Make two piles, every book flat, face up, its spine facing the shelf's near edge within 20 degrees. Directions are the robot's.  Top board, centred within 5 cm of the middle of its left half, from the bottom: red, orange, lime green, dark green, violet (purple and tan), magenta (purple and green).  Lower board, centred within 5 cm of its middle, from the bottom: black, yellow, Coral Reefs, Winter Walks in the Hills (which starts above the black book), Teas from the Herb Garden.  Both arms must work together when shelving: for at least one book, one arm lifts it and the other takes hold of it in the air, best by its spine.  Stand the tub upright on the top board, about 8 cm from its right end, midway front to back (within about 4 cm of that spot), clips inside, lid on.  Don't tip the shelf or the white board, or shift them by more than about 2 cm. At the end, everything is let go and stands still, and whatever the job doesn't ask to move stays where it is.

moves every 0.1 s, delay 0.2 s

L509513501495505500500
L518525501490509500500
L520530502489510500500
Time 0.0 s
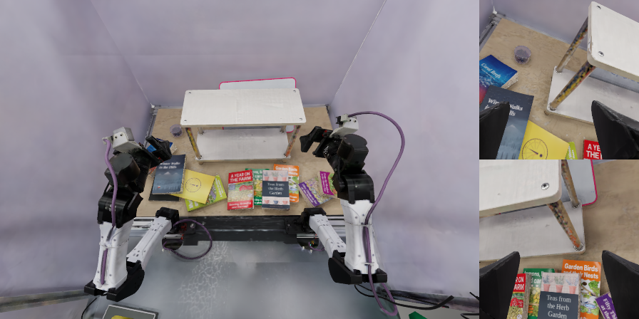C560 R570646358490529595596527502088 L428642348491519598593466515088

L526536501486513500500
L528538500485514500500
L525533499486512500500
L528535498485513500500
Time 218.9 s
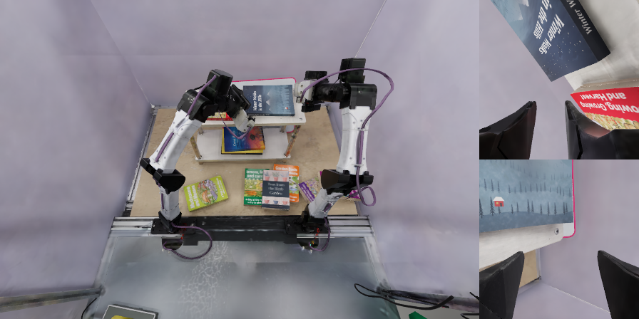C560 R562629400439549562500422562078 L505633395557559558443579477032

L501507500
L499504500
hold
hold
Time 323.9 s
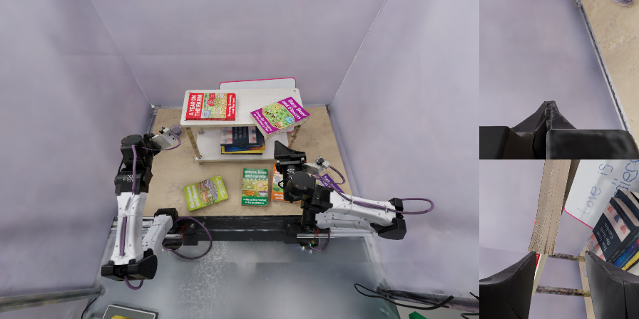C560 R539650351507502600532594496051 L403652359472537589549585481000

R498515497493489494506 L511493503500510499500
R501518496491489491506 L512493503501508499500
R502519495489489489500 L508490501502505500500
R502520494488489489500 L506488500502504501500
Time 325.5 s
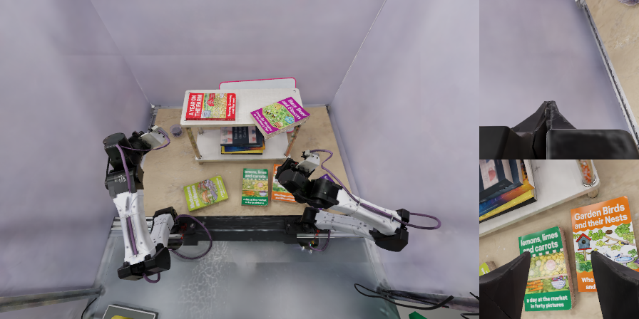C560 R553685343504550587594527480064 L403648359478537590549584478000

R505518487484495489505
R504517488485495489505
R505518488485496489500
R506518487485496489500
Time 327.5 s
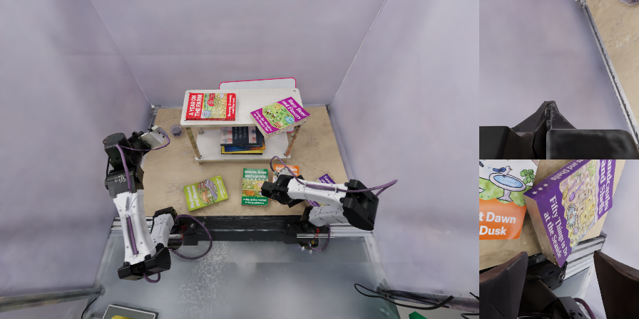C560 R576714325556570544568431523070 L402648359478537590549584478000

R502513490496504499500
R500513491497504500500
R500513491498504500500
R498512492499504502500
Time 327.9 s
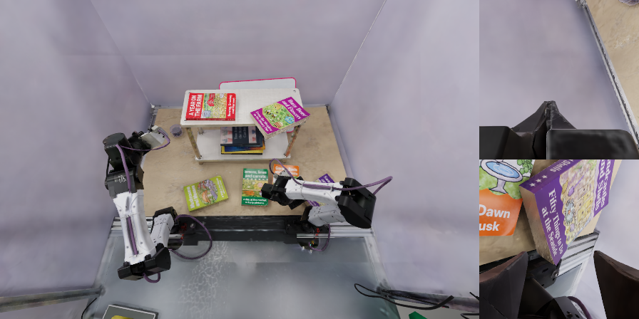C560 R579716323560568541563427528070 L402648359478537590549584478000

R496511494500505504500
R495509495501505506500
R494508496502506507500
R495508496502506507500
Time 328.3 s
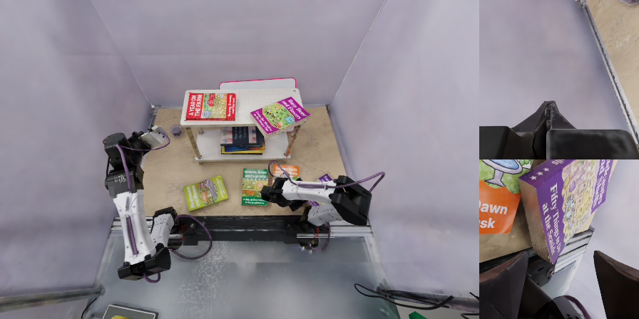C560 R580717322563566540558425532070 L402648359478537590549584478000

R494508496502506507500
R495507496502505506500
R496505497502505505500
R498503498502504503500
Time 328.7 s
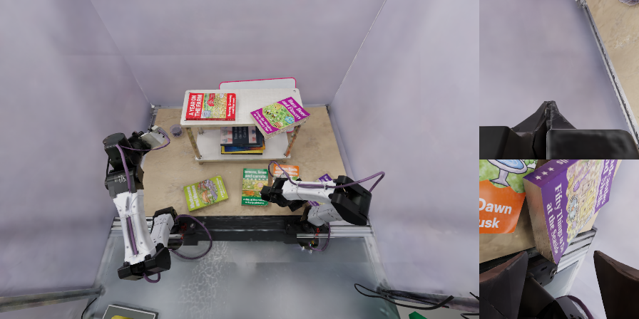C560 R579718322562568539560427531070 L402648359478537590549584478000

R499501499502502502500
hold
hold
hold
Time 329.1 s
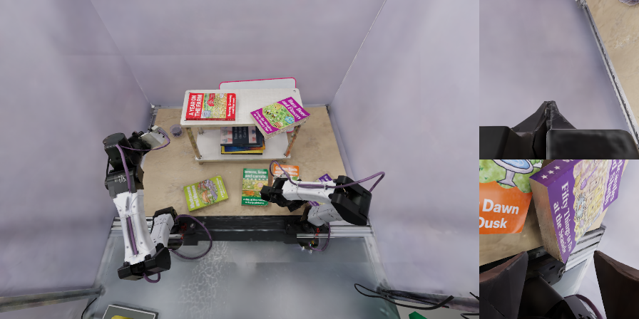C560 R578719321561569538564428527070 L402648359478537590549584478000

hold
hold
R504507503
R508516506
R511523509
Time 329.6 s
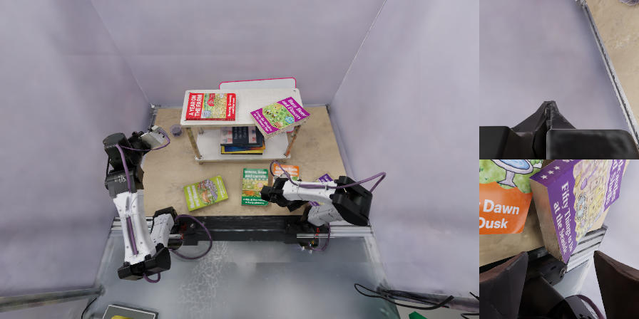C560 R578719321561570538565429527070 L402648359478537590549584478000

R510526513
R504518514
R499510514502496500500
R502503516502496499500
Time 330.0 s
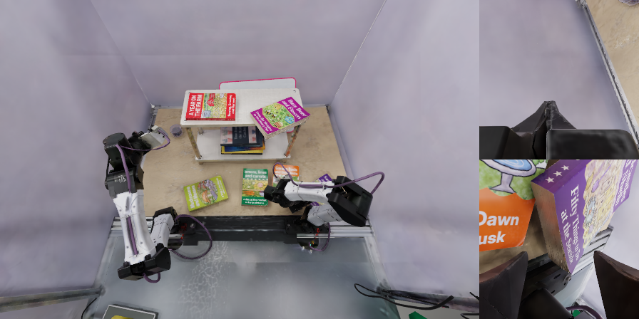C560 R583727321562570534565429527070 L402648359478537590549584478000

R509500517502497498500
R516498518502497497500
R518497521503496498500
R518496524505495498500
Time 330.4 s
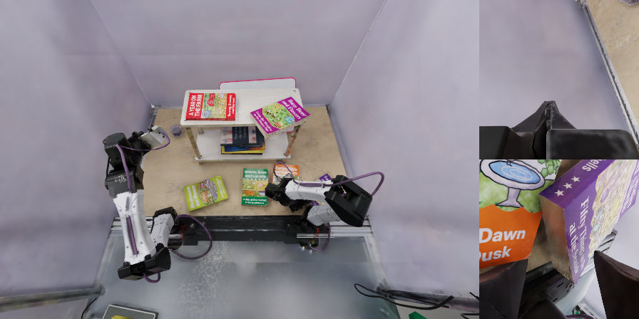C560 R583728322561572533567431527070 L402648359478537590549584478000

R518495526505494496500
R513495523505494495500
R508494519504494495500
R498489515508493489464
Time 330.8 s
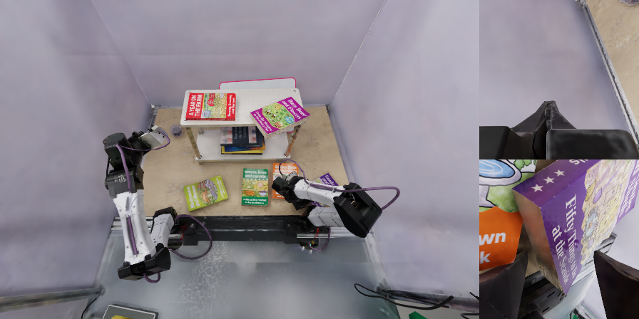C560 R589728324560573532568432527070 L402648359478537590549584478000

R491483511511494483464
R493473511512494480467
R498464512512498481490
R505458514513500486489
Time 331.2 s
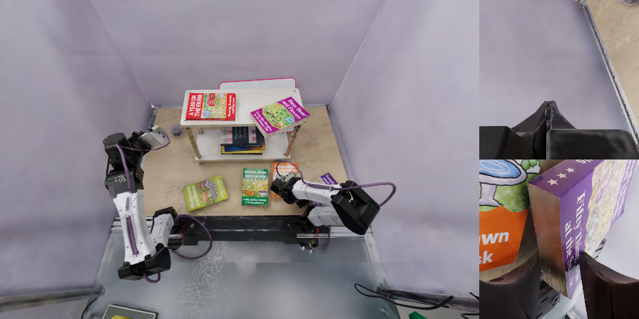C560 R588727326564567538559426532037 L402648359478537590549584478000

R509454514511498485491
R510463512508497487488
R507471510506497490490
R504478509504497493486
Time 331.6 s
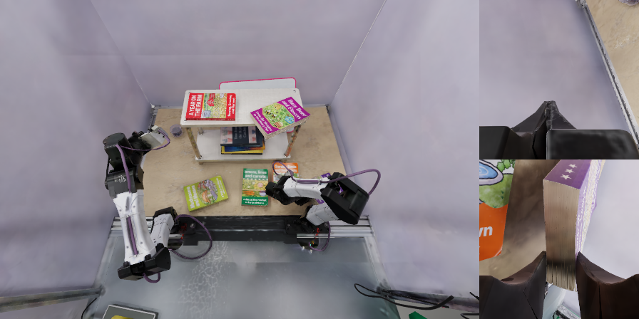C560 R589719327572555542549417525026 L402648359478537590549584478000

R502482509504497495488
R500484509504498495485
R500485509503498496486
R499485509503498496478
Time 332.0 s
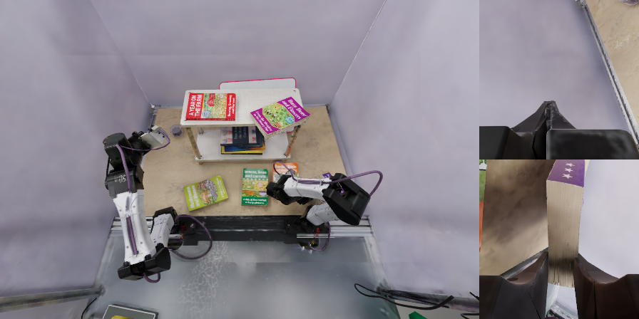C560 R590717327573553543547415525023 L402648359478537590549584478000

R499485509503497496478
R499486508503497496478
R500487508503497496490
R499487508503497497490
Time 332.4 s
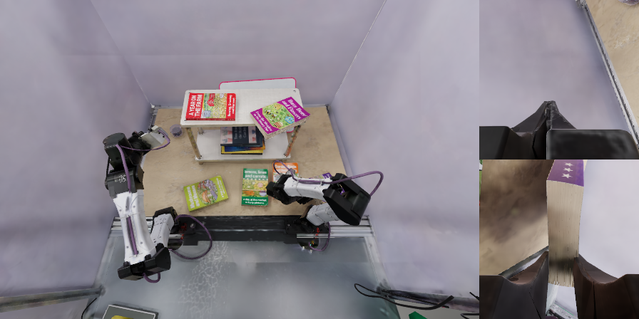C560 R590716328574552543546415524022 L402648359478537590549584478000

R499488508503497497490
R499488508502497497490
R499489508502498497490
R499492507502498497490
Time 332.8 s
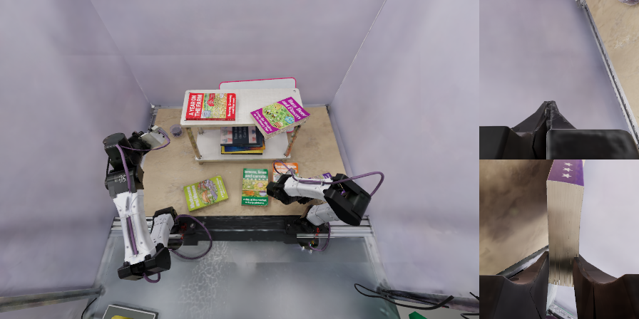C560 R590715328574552543546414524022 L402648359478537590549584478000

R500495505
R501498502
hold
hold
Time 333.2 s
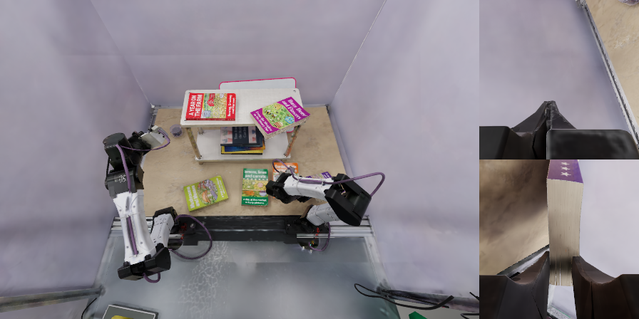C560 R589713329574549546544413523020 L402648359478537590550584478000

hold
R501488509
R501476518
R500476519
R500468520499495501490
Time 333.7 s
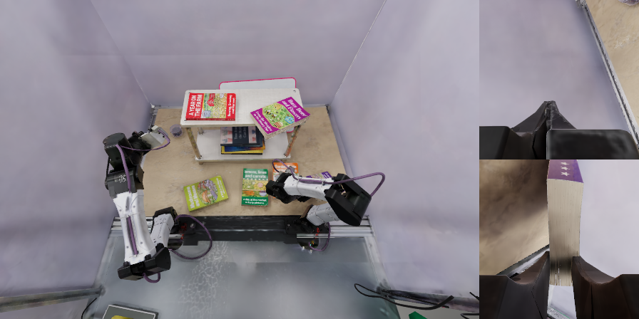C560 R589712330574549545544413523020 L402648359478537590550584478000

R501464518497490499490
R499458514495484502490
R497455510494479503490
R495457506492474504490
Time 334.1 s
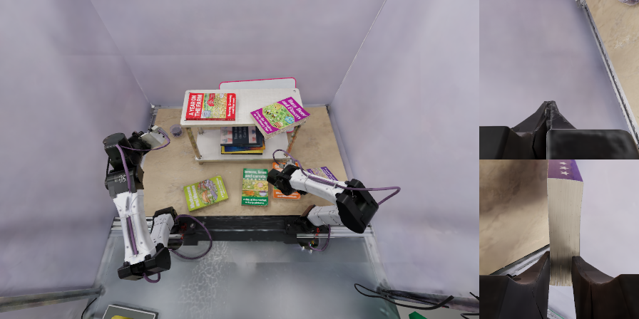C560 R588704336571553547547415524020 L402648359478537590550584478000

R494461502490473504490
R489468500488472505490
R484473500488471507490
R479479500488470508490
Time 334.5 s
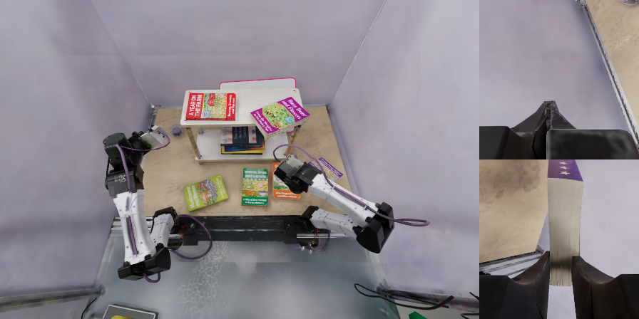C560 R588688338555558560544419538020 L402648359478537590550584478000

R474483500489470510490
R468487501489470512490
R462489501490470513490
R457491502491470515490
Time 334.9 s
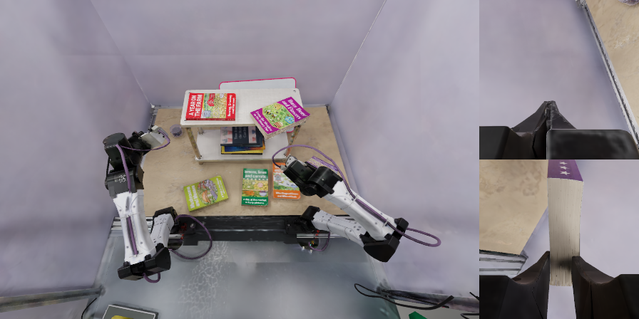C560 R586682336538565565537424554020 L402648359478537590550584478000

R452492502492470517490
R448492503494470519490
R444490505496470520490
R440489507499469521490
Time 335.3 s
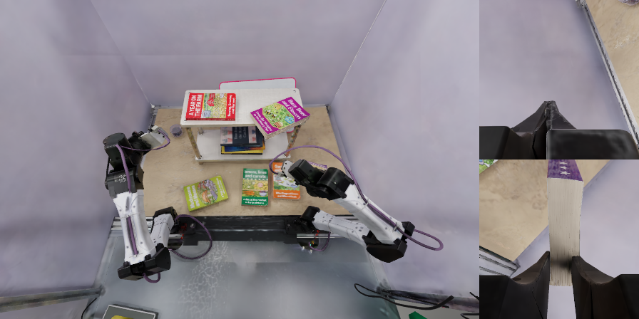C560 R578678335515575565524434571020 L402648359478537590550584478000

R436486510502469523490
R432482512506469525490
R430478513508468527490
R429475514510468528490
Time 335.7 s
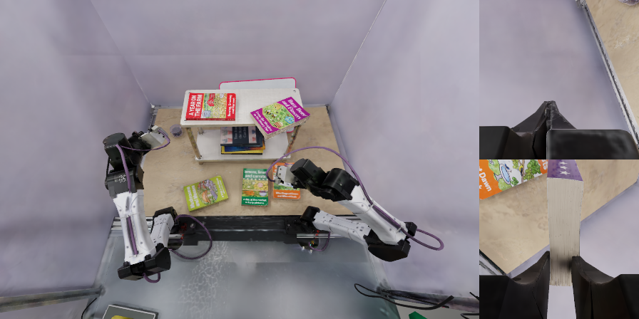C560 R571678335498579562512439578020 L402648359478537590550584478000

R429473514512468529490
R430473514514468528490
R432475513515469528490
R435475513515470527490
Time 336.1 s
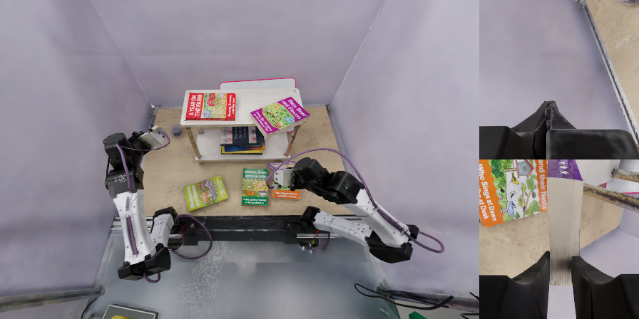C560 R560676336473575560500437578020 L402648359478537590550584478000

R437472512516471528490
R444469511515476525490
R447466510516476525490
R449465510516477524490
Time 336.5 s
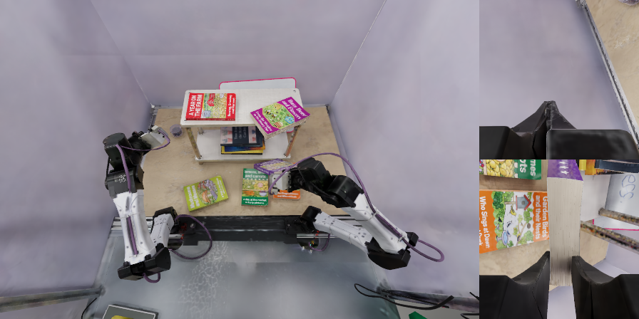C560 R551677338455569557492433574020 L402648359478537590550584478000

R454466510515480524490
R456465509516481523490
R456463508516481523490
R458463508516482522490
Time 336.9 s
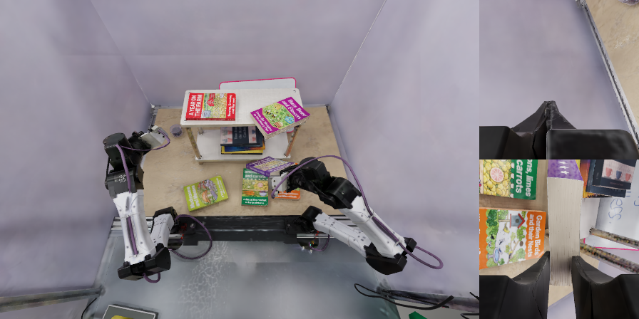C560 R546678339444563554488429570020 L402648359478537590550584478000

R459462508516482522490
R459462509517482522490
R462462507516483521490
R465461506515485520490
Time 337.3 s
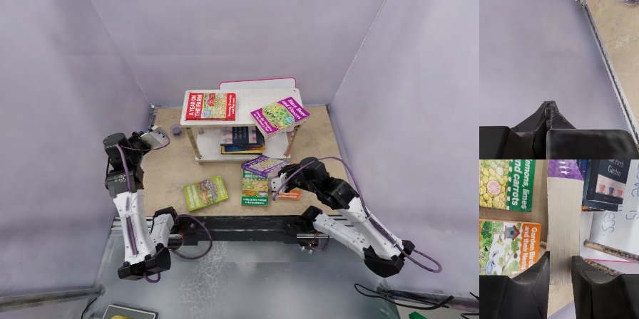C560 R543678340438559552486427567020 L402648359478537590550584478000

R468459504514487519490
R470459504514488519490
R471461504513489518490
R472462503512489517490
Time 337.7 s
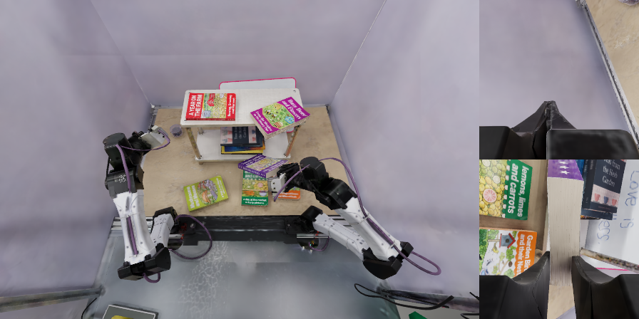C560 R541678341434556551486424564020 L402648359478537590550584478000

R473463503511489517490
R476466504511491515490
R479469504510492513490
R483473505509494511490
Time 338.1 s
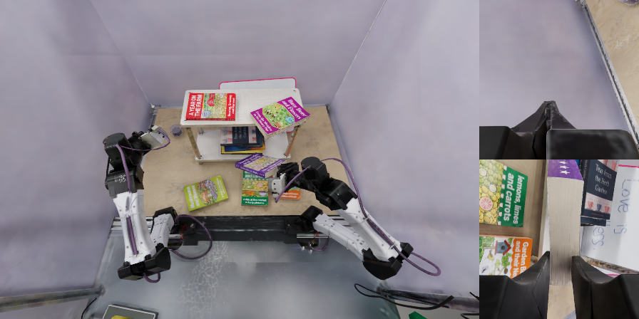C560 R539676341430551550487422562020 L402648359478537590550584478000

R486477505508496509490
R490481505506498507490
R494486505505500505490
R497490505504500503490
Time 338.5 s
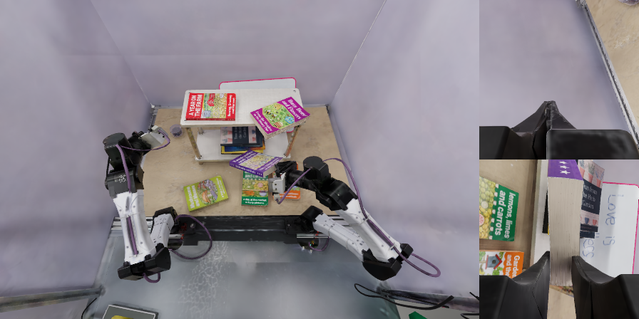C560 R535672341424544547489419558020 L402648359478537590550584478000

R499494503
R500498502
hold
R502502501
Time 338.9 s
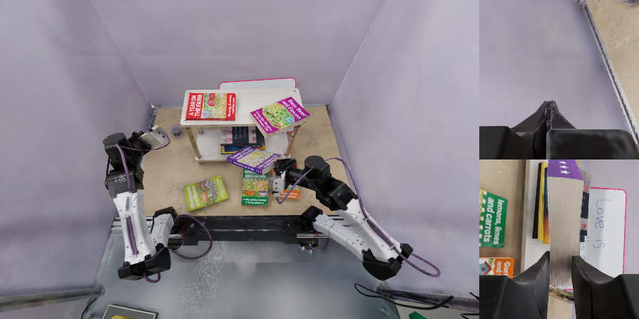C560 R534668342421538549492416554020 L402648359478537590550584478000

R502502500
R502502500
R501502500
R501502500
R501502500
R501502500
R501502500
R501502500
R498502501501499500490
R496502503503497501490
R493502504504495502490 L510505499501499492514
R491499505506494504490 L520511498501498484507
R488494505507492506490 L530517497501498477508
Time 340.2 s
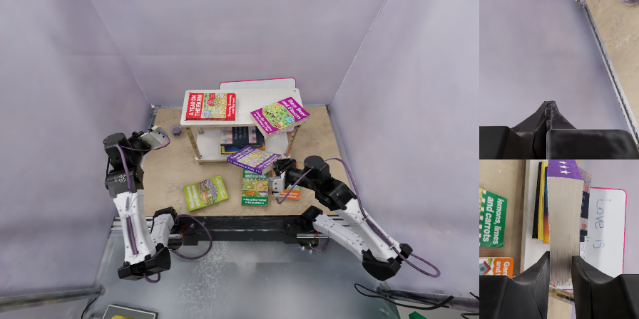C560 R534671343422540548491416554020 L402648359478537590550584478000

R487491504508491506490 L535520495501498473500
R487490504509491506490 L535523492500496471507
R487490504509491506490 L533524491499495470506
R487492504508492506490 L534524490498494469509
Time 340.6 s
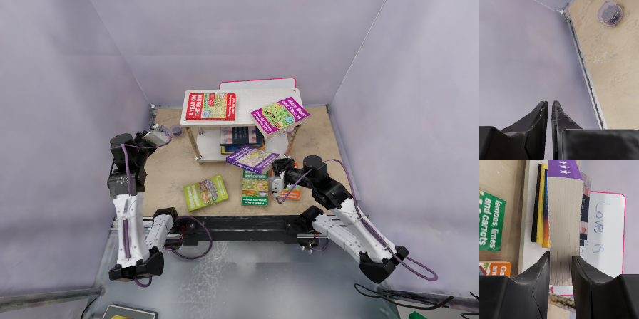C560 R532672345419536547491414550020 L412652359486538592567572480009

R488493505508492505490 L533523490498494469505
R489493505508492505490 L534521490498494469508
R489493504508492505490 L534521490498494469505
R490493504508492505490 L534520490497494470509
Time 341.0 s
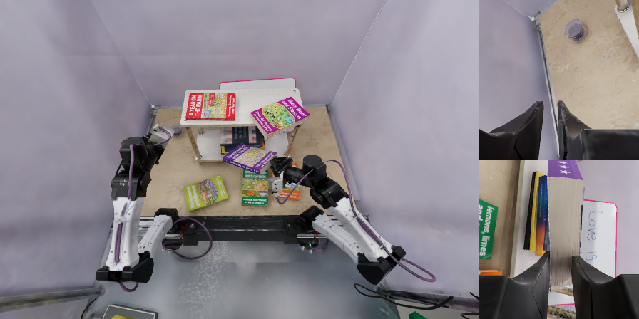C560 R531672346416532544491412546020 L421657358495540591583553481017

R490493503508492505490 L533519490497494470506
R490493503508493505490 L533517491498494470509
R491493504507493504490 L533516491498493470505
R491494503507493504490 L533513492499493470508
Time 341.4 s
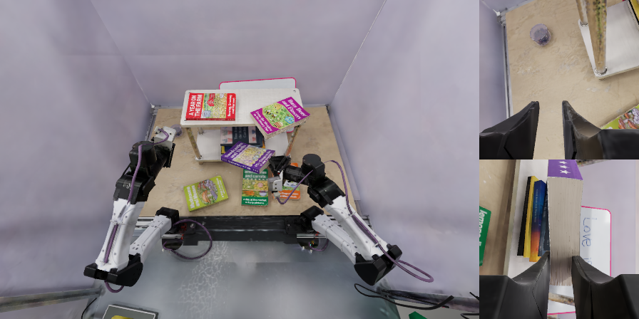C560 R529673348414528542491409541020 L432662356504543590595528483026

R492494504507493504490 L533509494500493469505
R492495503507493504490 L532507495500493469509
R492496503507493504490 L532505495501493469506
R493495503507493504490 L534504496501493469509
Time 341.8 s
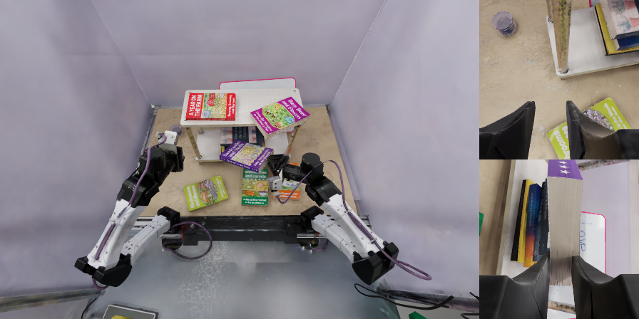C560 R528674350412524540492408537020 L442668353513544589599501485035

R493495503508493504490 L534504496500493469505
R494495503507493504490 L533502496500493469508
R494495502508493504490 L531501497500493468505
R494496502507493504490 L531500496500493468509
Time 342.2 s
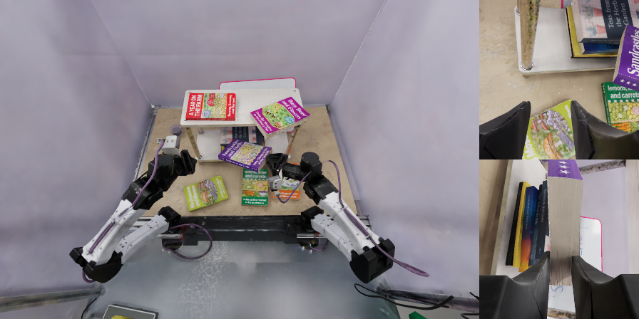C560 R527675353410521538492406533020 L453673351522541588596474489045

R494497501507493503490 L531499496500493468506
R494496501507493503490 L532498496500493468508
R495496501507493503490 L531498497500493468505
R496497502507493503490 L530497497499493468508
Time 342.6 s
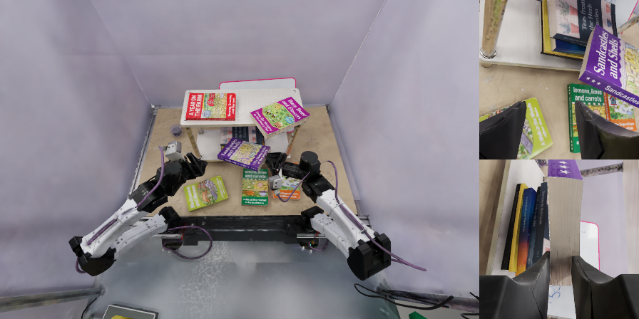C560 R526677355408518535493405530020 L463676348529537588586449493054

R496499501507493503490 L530495498499493468506
R496499501507493503490 L530492497499493467506
R495499500507493503490 L531493498499493468500
R496498501507493503490 L531495498498493468500
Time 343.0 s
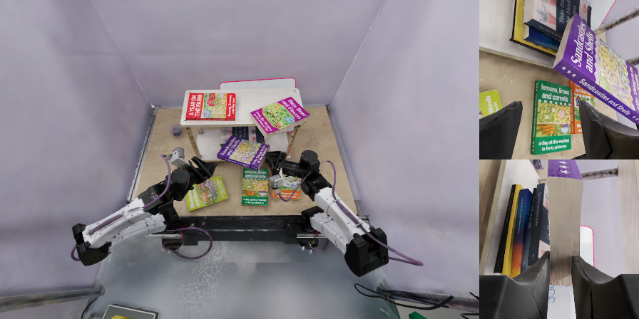C560 R526678357407515533493403525020 L473678346536530588568427497062

R496498501507494503490 L531494499497493469500
R497498501506494502490 L531492499497493468500
R497499500506494502490 L530490499497494468500
R497498499505495502490 L520489500499495475500
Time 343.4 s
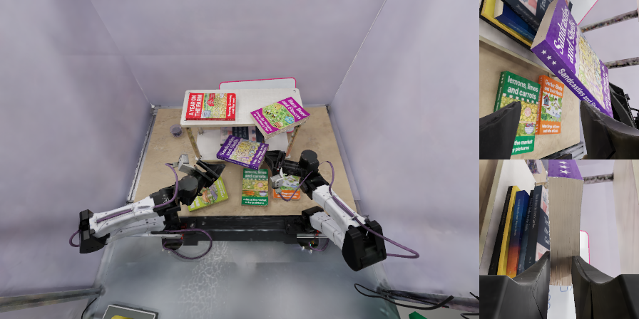C560 R525679358405512530495402520020 L483680345539523589547412503064

R498500498504495502490 L517489500499495477500
R498501498504495501490 L515487500499495478500
R498501499503495501490 L517490499499496480500
R498501498502496501490 L513494499499497485500
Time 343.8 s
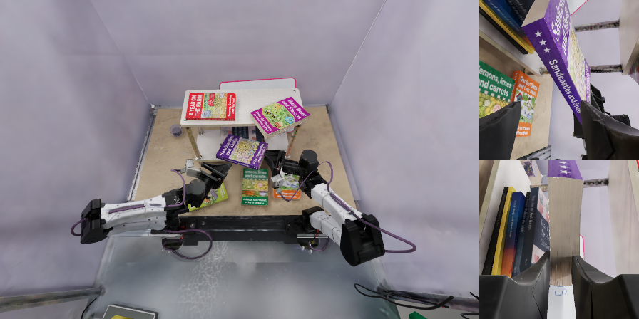C560 R525679359404508527496401515020 L490679345540516590522403507064

R498502497502496501490 L510496499499498487500
R498502497501497501490 L508494499499498488500
R499503498501497500490 L508493498499498488500
R499503499 L510495498499499489500
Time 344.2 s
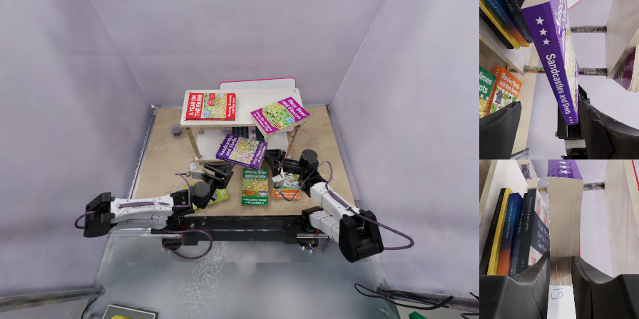C560 R525679360403507525496401512020 L494680345539514591512401510064

R499504499500497500490 L510497497499499489500
R499504499 L509498497499499491500
R499504499 L506499497500500494500
R499503498 L503496497500500496500
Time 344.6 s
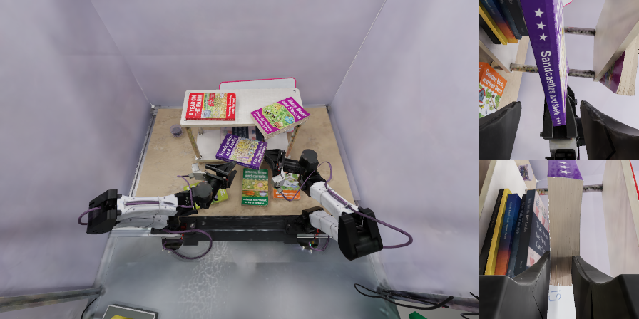C560 R525679360403506524496401511020 L497679346539510591500401511064

R499503497 L501497497
R499503497 L501500497
R500504498 L501501497
R500504498 L501501497
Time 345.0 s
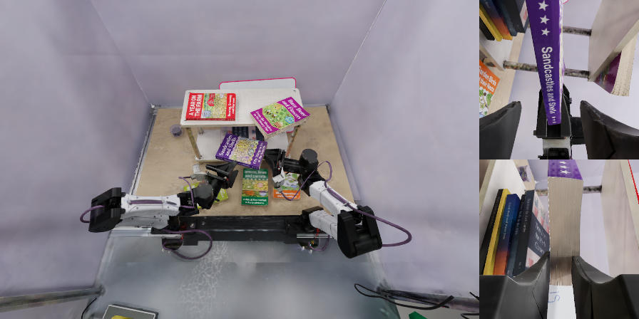C560 R525679360403506523497401510020 L498678346539509592496401511064

R500504498 L501501497
R500503499 L501501498
R500503500
R500502500
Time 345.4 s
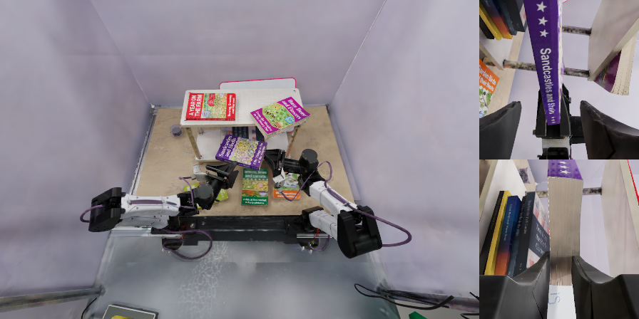C560 R525679360403506522496401510020 L498678345540509591495401511064

R500502500
R500502500
hold
hold
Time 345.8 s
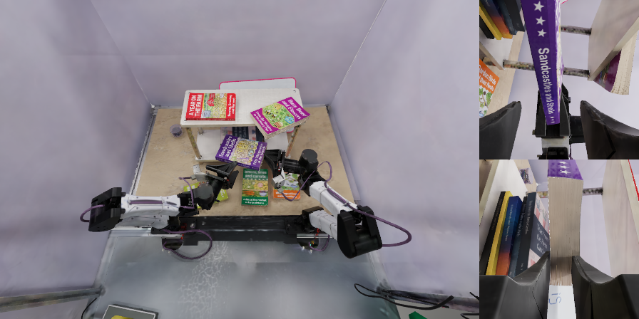C560 R525680359403506522496401511020 L498678345539509591495401511064

hold
hold
hold
hold
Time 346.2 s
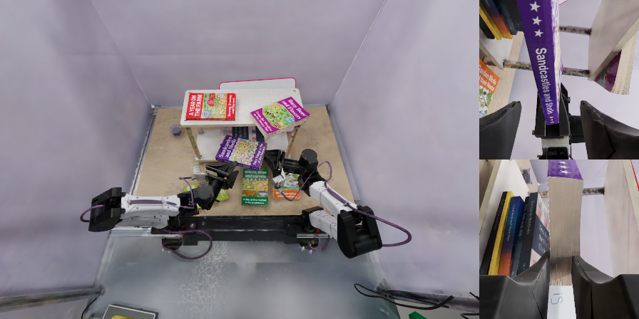C560 R525680359403506522496401512020 L498678345539509591496401511064

hold
hold
hold
L503500507501503499500
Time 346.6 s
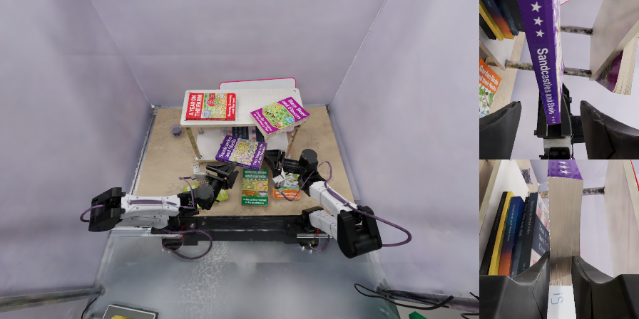C560 R525680359403506522496401512020 L498678345539509591497401511064

L505501513501505499500
L506502517501507499500
L506501514501506498500
L508500509501508497500
L509498506501508497500
L507499509501507497500
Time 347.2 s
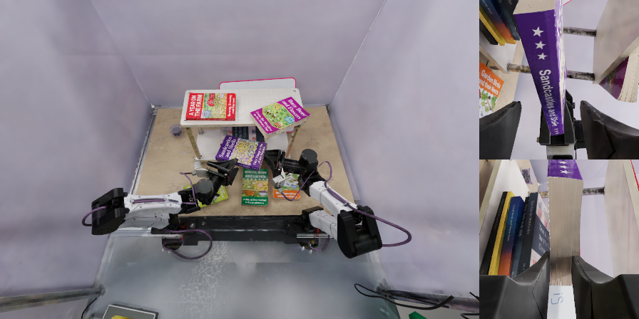C560 R525680359403506522496401512020 L499680349542510590499401512064

L506499509502506497500
L506497509502506497500
L506496509502506496500
L504495507502505496500
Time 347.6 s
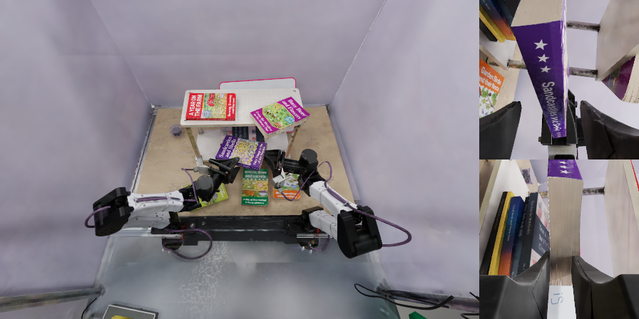C560 R525680359403506522496401512020 L500681352547510588499401512064

L503494505502504496500
L503493502502503496500
L501493502502502496479
L500494503502501497479
